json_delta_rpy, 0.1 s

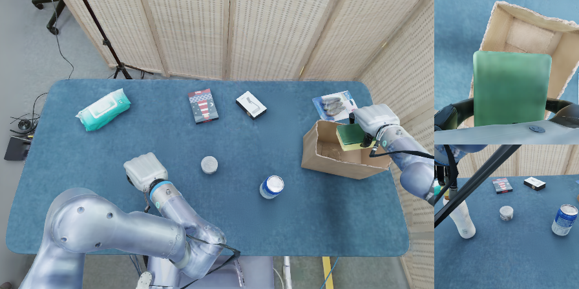R 515 -441 220, -18 -2 -98, 98 11 -18, 57, tips -11 95 114, -24 144 132, -26 82 77, -42 82 68, -57 81 56. L 375 160 200, 0 0 -100, 85 53 0, 35, tips 6 96 114, 24 128 139, 34 78 102, 40 80 69, 56 80 59. Camera 226 -22 854, 37 0 -93, 2 -100 1

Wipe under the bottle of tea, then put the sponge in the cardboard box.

{"right": {"grip": 0.12}, "left": {"grip": 0.65}}
